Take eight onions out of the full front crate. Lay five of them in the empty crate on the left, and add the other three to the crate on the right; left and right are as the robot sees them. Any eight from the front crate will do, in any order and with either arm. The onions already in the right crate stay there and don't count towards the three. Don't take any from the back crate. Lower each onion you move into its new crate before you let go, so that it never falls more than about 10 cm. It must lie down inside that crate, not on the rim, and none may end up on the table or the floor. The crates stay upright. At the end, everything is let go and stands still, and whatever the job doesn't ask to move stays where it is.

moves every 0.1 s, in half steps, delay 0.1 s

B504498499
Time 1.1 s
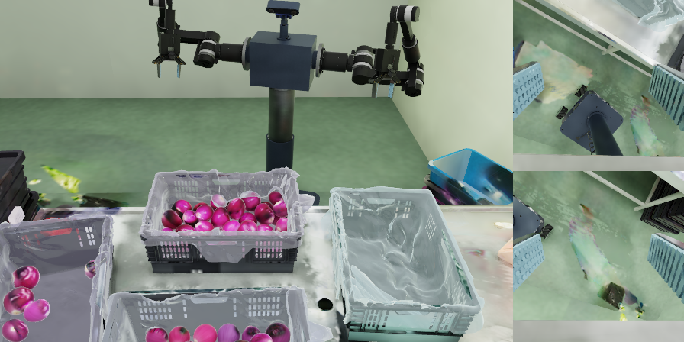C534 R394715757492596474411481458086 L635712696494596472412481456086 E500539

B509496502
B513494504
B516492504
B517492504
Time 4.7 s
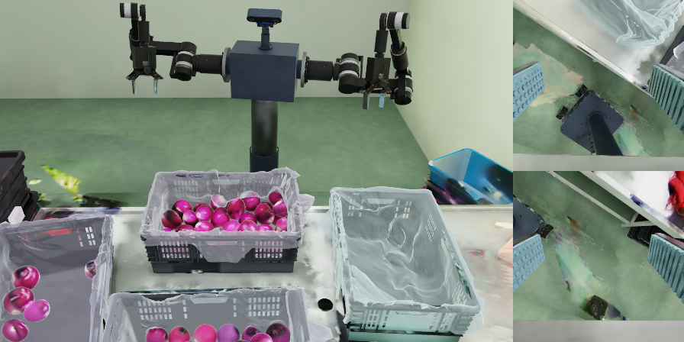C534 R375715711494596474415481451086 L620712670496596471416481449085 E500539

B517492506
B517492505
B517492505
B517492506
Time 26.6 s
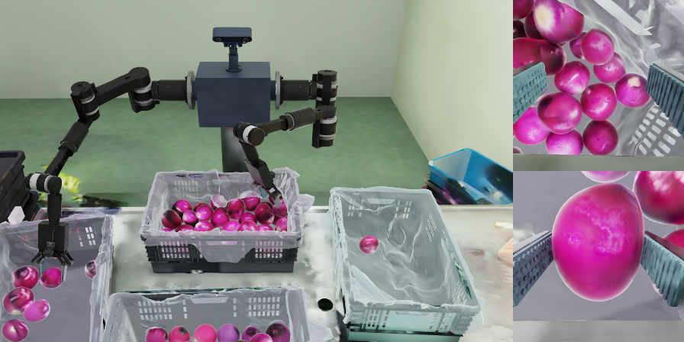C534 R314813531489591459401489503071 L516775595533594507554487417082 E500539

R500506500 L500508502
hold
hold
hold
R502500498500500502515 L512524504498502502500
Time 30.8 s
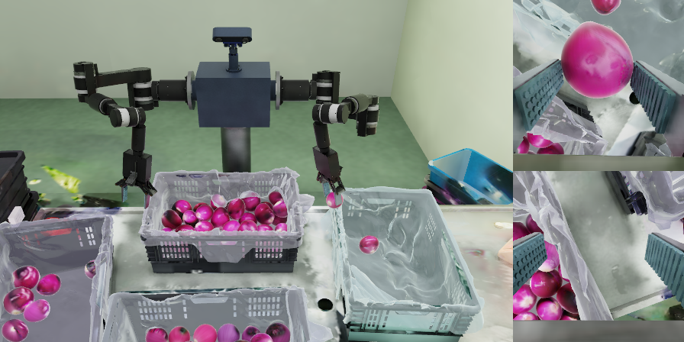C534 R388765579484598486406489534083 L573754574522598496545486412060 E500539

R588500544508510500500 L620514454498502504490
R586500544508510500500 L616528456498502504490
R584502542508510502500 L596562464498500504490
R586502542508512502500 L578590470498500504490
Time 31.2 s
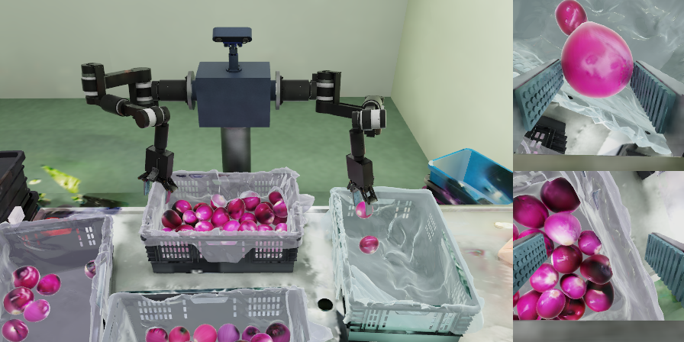C534 R407765588482598494410486542083 L598759564518598494543486411060 E500539

R586502544508510502500 L550612484
R586502544508510502500 L526624492500500502490
R584504546508510502500 L516630498
R584508546508508502500 L512630498
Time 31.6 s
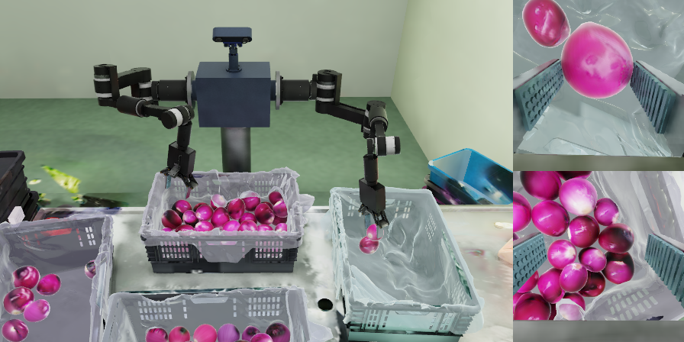C534 R425765597481598501415483550083 L608783560516598493543486411060 E500539

R584514546508508502500 L510612498
R582518546506508502500 L508596498
R576530548506506502500 L506572500
R570540548506506502500 L504552502
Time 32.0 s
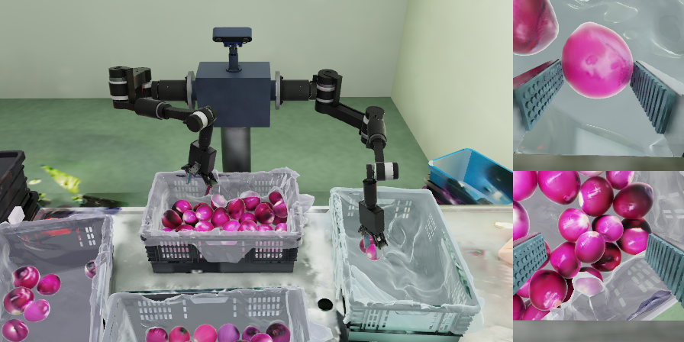C534 R442768607480598508419479555083 L610806560516598493543487411060 E500539

R544550536 L502542500
R516558522502502502500 L502540500
R504534510 L502524500
R502508504 L500506500
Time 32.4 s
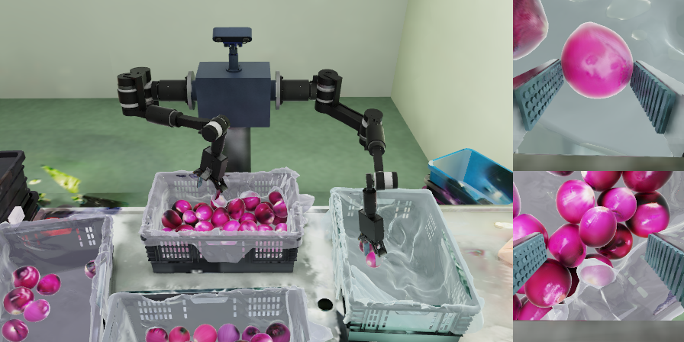C534 R450778614478597511421476556083 L611815560516598493543487411060 E500539

hold
hold
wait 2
R496526504496498502500 L500500500500502500525
R490554508492496504500 L500500500500502502525
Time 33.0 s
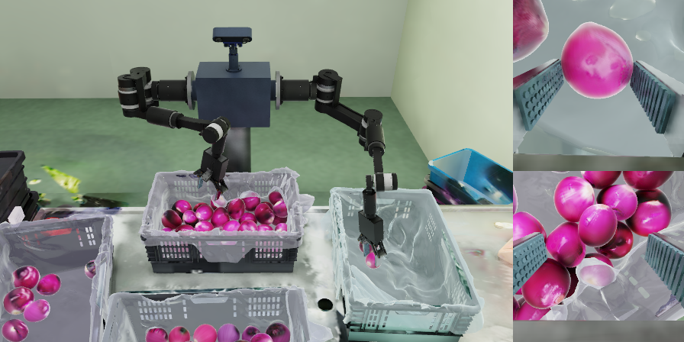C534 R450780614478597511421476557083 L611816560516598493543487411061 E500539

R484570510492494506500 L500500500500500502521
R482578510494494508500 L500500500500500500506
R486564506 L496482502
R488546504 L494464504
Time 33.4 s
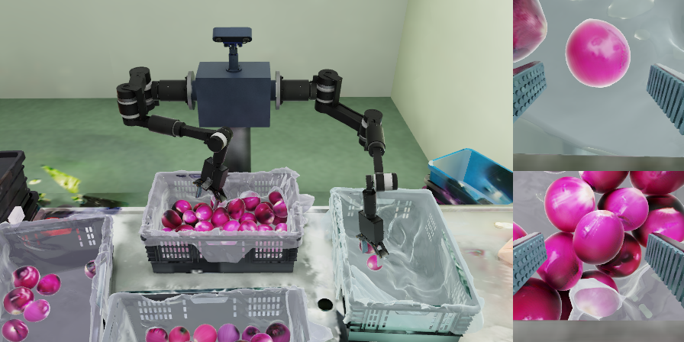C534 R447794616473596505420475555083 L611815559516598493542487410083 E500539

R488540504 L494448504
R488538502 L492438504
R490536502 L490416504
R490534504 L490398504
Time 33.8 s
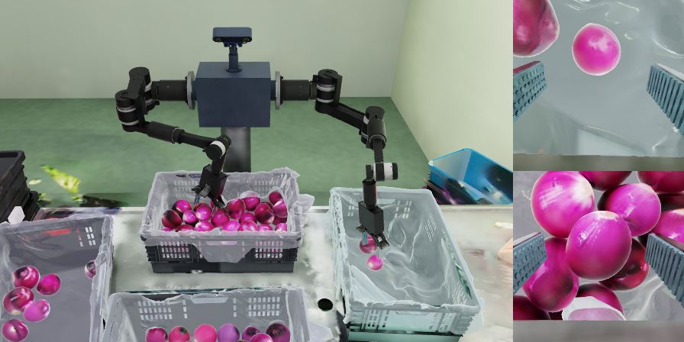C534 R444802616473596504420475555083 L610803560517598493542486410083 E500539

R494520502500500500493 L490390502
R498508500500500500493 L490386502
R500502500500500500472 L490392502
R500500500500500500477 L490396504
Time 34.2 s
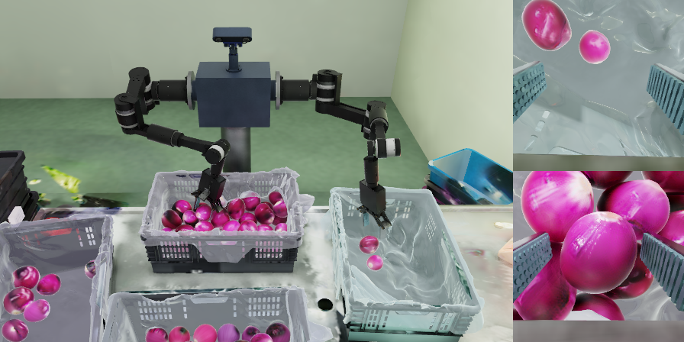C534 R443806616473596504420475555072 L608780561517598493543486411083 E500539

R500500500500500500487 L492418502
R500500500500500500488 L494438500
R500500500500500500488 L496468500
L498494502
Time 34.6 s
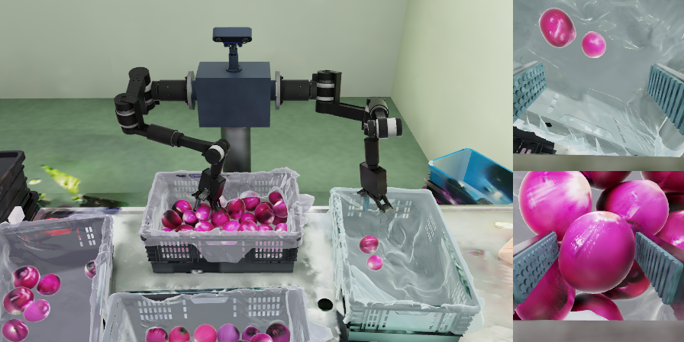C534 R443806616473596505420475555067 L606763561516598492543486411083 E500539

hold
hold
R502482500
R504462500
R508436498
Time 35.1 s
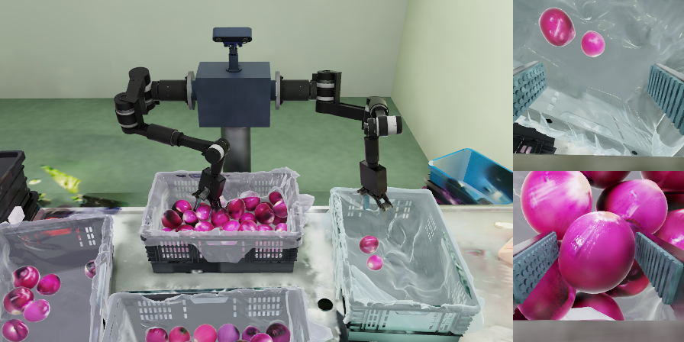C534 R444804616473596505420475555067 L606763561516598492543486411083 E500539

R510416496
R506394490498496498490
R500380484496492498490
R482380470494488498490
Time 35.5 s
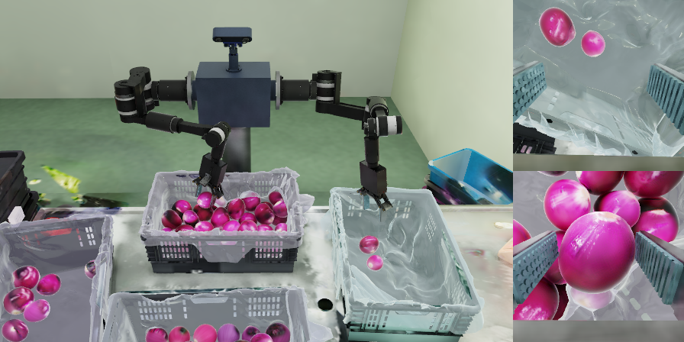C534 R446784615474597504419477554067 L606763561516598492543486411083 E500539

R468384462494486498490
R444402448494486498490
R426418436492486498490
R412442430492486498490
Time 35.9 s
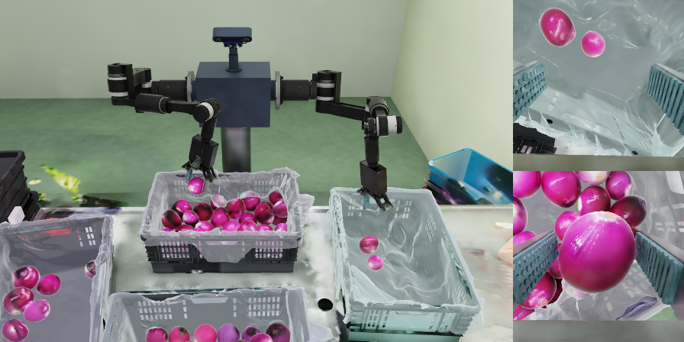C534 R437762606476597497413480544067 L606763561516598492543486411083 E500539

R402462426492484498490
R396480428492484498490
R394492428492484500490
R394496428492484500490
